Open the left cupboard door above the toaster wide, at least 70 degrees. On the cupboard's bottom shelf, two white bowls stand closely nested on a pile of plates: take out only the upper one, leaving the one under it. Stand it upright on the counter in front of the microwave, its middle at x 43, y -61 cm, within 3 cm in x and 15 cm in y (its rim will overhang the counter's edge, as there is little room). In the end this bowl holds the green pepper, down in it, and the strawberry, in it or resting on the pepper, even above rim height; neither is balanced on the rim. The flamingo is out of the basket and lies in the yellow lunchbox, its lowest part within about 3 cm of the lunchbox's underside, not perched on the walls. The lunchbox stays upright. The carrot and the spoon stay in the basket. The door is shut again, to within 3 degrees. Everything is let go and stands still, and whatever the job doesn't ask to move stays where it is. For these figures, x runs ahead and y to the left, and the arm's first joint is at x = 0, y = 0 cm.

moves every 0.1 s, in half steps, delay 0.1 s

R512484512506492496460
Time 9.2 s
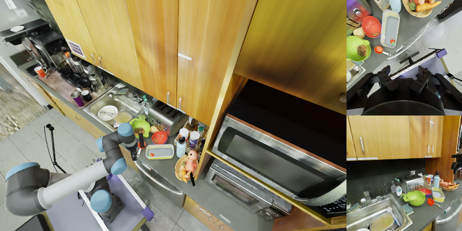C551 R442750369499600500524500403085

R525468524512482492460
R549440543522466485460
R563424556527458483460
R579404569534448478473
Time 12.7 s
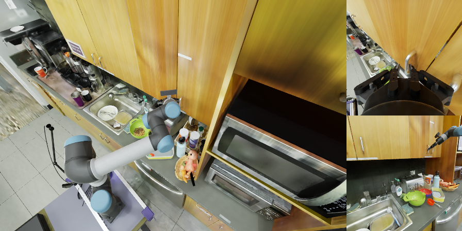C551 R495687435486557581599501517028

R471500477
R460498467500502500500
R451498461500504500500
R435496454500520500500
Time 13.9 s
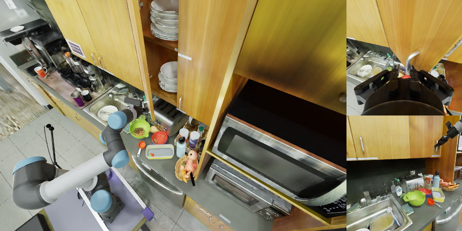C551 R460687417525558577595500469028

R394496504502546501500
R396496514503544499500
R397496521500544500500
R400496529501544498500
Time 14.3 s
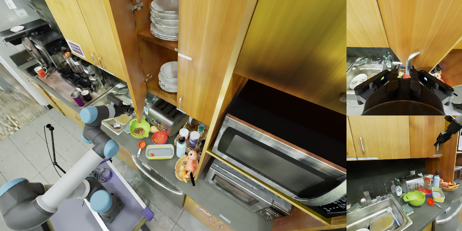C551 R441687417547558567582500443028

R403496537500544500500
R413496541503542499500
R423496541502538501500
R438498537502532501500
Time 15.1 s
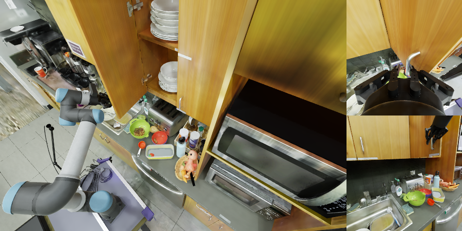C551 R413687430573558538546500411028

R491498507
hold
hold
hold
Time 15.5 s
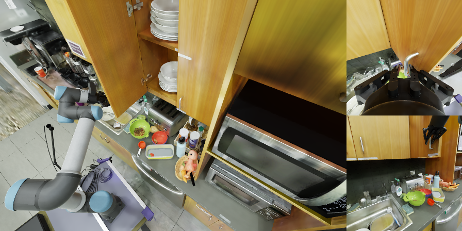C551 R412687431574558535543499410028

hold
R482486490
R465474480
R446458459501498503500
R441452444501496503500
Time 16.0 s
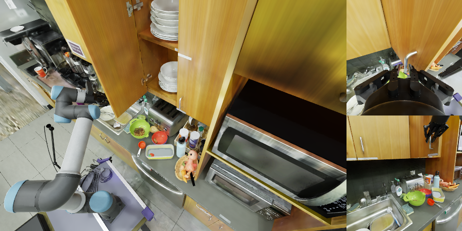C551 R408684429574558535544499410028

R457460442498494504500
R479474452498492504500
R499482447498490506500
R504480436497486507500
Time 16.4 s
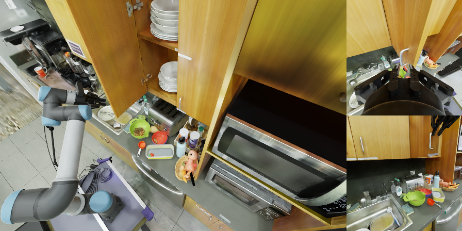C551 R401678420571560538547499412028

R525472422497478507500
R545466417495470507500
R553468434498472504500
R547476457499480502500
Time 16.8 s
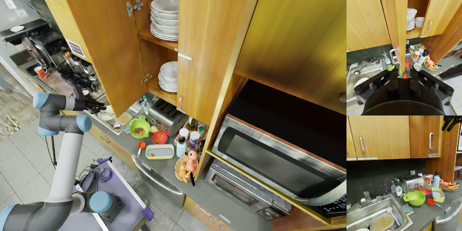C551 R406673407562564546560500420028

R545482476500484500500
R548480479500484500500
R576470485502474501500
R601462489503466503500
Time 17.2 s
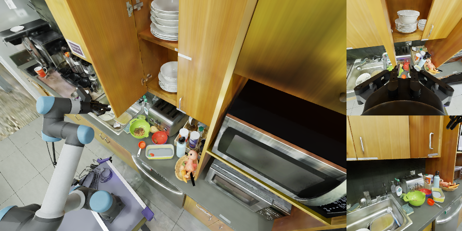C551 R413670402556564552568500426028

R627454514505458504500
R630454537505456504500
R628458571507460505500
R621464587506464507500
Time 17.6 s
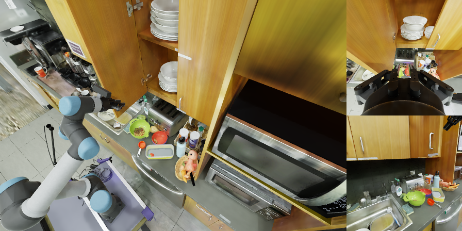C551 R434662404540564565583503445028

R611472605507468509500
R605474609507470509500
R601476614507470509500
R601474614507470509500
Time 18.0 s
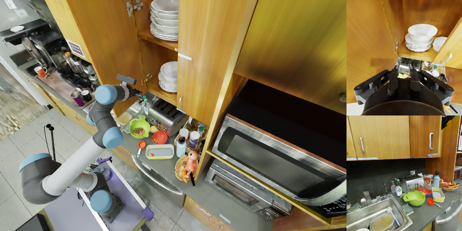C551 R457656424520563575594511467028

R604476613507470509500
R602476612507472509500
R596478605505474509500
R589480597506476507500
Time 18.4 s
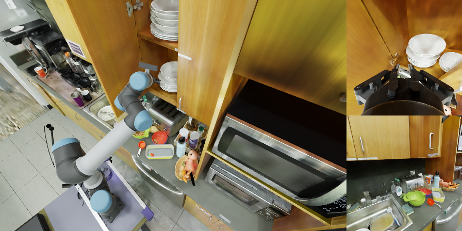C551 R473652443503560580597516483028

R567486572504480506500
R549492554502486505500
R524498526501494503500
R512502512
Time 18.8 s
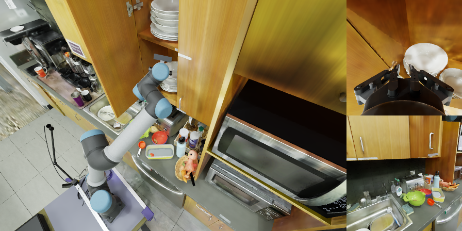C551 R486648458490558581598521497028

hold
hold
hold
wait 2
R502512516500500500517
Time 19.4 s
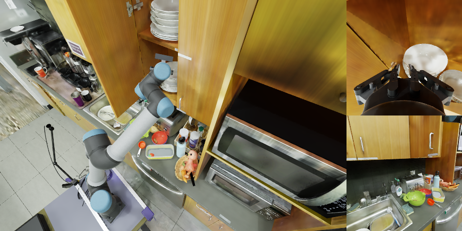C551 R487648458490558581598521497028

R502522531500500500517
R500540556500500500516
R500548570
R497552573
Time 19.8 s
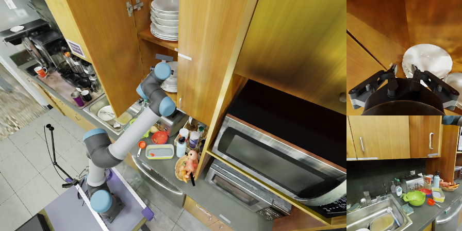C551 R487652465490557581598521498045

R496546564
R496538549
R499530539
R497526532
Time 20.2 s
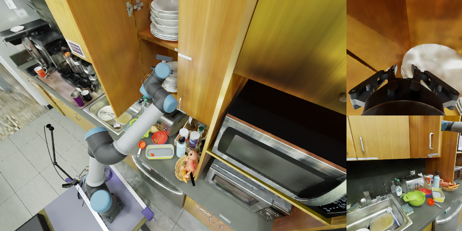C551 R486660475490557581598521498045

R498524530
R498518519
R500510509
R501504503
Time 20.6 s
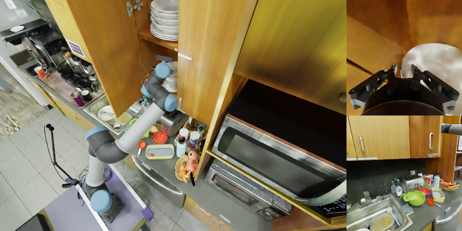C551 R486663480490557581598521498045

hold
hold
R499500502500500500460
R499500502500500500460
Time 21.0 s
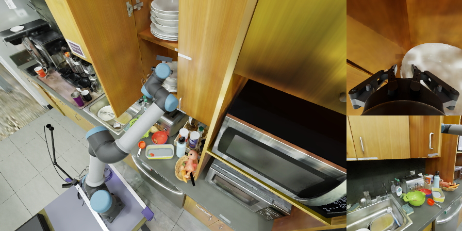C551 R486663480490558581598521497044

R500500500500500500460
R500500500500500500471
R500500500500500500482
R500498500500500500482
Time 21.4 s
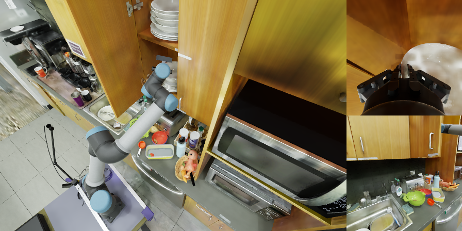C551 R486663480490557581598521498018

R497492501500500500482
R496486500
R493482501
R493482501
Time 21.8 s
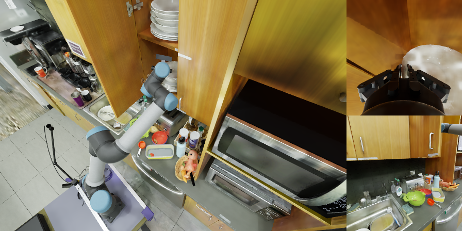C551 R485661480490557581598520498016

R496486500498500488490
R497492501499500478490
R500494500498500464486
R498492499498500460487
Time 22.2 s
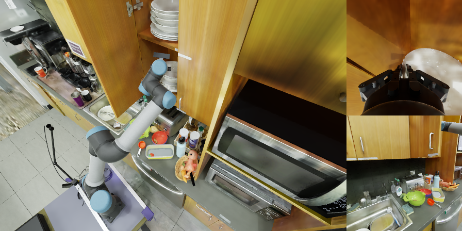C551 R485659480495558581599511498012

R499488497498500455488
R497488497500500454490
R497486497498500454492
R497486497499500452493
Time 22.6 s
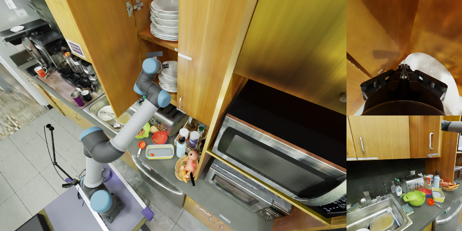C551 R485657481512558581599484498006

R500482496495498452494
R498480495492498453494
R497470492493498466494
R493462491496500479494
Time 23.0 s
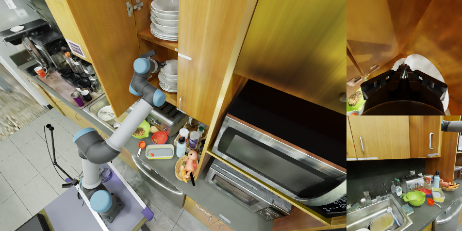C551 R486657481526556579591459500006

R489448480500500491494
R484444476
R473448458
R464456443
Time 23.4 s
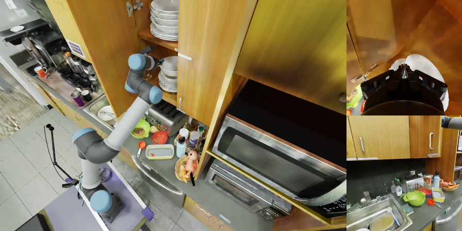C551 R484649478531555577587451500006

R451470422
R445478415
R440486407
R441486405
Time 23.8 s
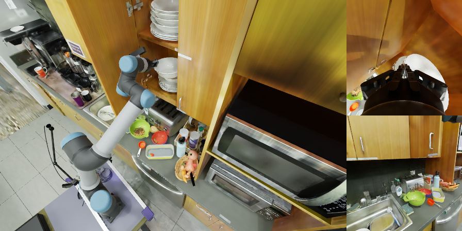C551 R476645465531556577587451501006

R442490398503502499494
R443490395
R447492390503506499494
R449492386501506498494
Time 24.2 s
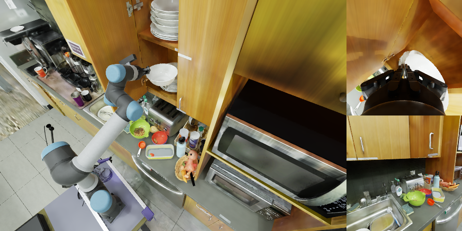C551 R467645450531556577588452500006

R453496388501508498494
R453498392501506498494
R462498416
R470498434501504498494
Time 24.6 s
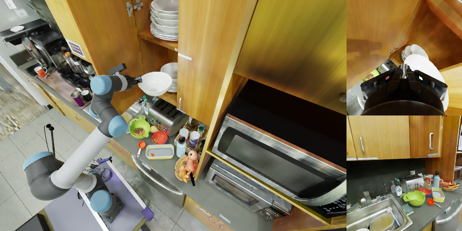C551 R458645428535555576587451495006

R484498467
R492498483
R497496497
R497496497
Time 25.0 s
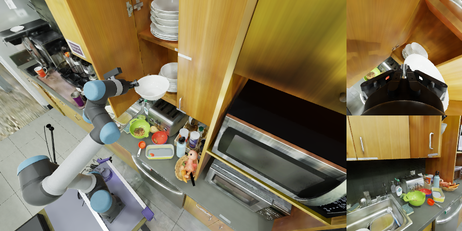C551 R455645423536555575587451494006

R497496497
R497496497
R497496497
R496496498
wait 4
R509510480502504501494
R515522461502510501494
R528542425504518502494
R536552407504524502494
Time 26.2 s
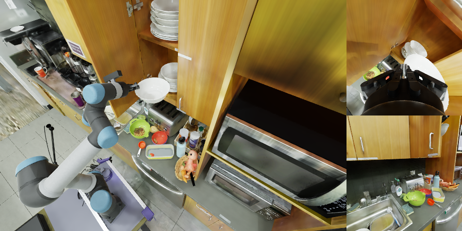C551 R457648418539555574587451490006

R549568386506528502494
R553572383506528502494
R558580381506526502494
R561582385504524502494
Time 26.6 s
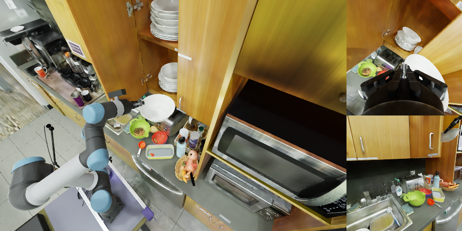C551 R464658400549553569585453476006

R565588391504522502494
R566592393502520501494
R568598399502516501494
R570602404500514500494
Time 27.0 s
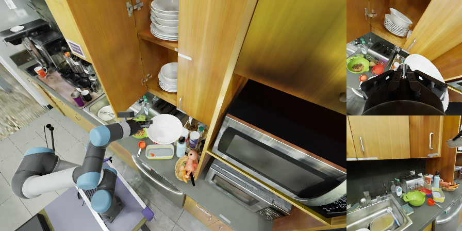C551 R475673380558552563581455463006

R573606407500512500494
R572604409500512500494
R574604410500510500494
R573604412500510500494
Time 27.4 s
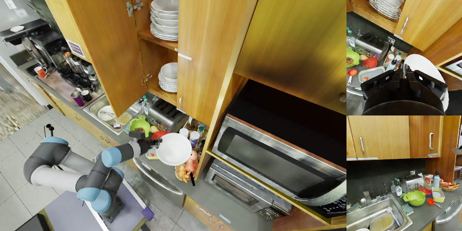C551 R488692362563552558578455456006

R577606413500510500494
R578606416500510500494
R583610420500508500494
R585610426500508500494
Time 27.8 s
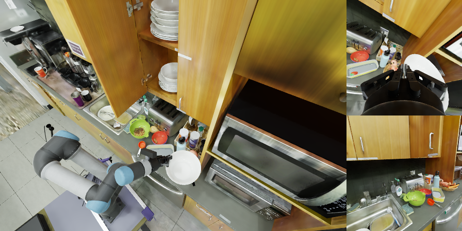C551 R503713344567553553574455451006

R587612431502506501494
R590612434502506501494
R592614439
R593614442500504500494
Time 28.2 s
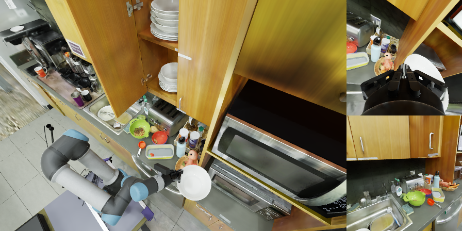C551 R519732332569552550572455448006

R593616447
R593616447500504500494
R594616449
R594612449
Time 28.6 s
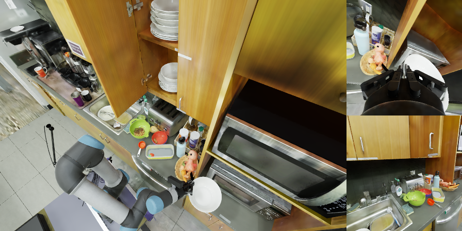C551 R536753322570552549571455447006

R592612453500502500494
R590614458
R583618475500504500494
R575620489
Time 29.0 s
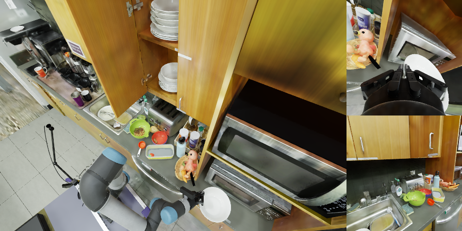C551 R551770314570552548571455446006

R561620511
R551618522
R539610530
R532604527
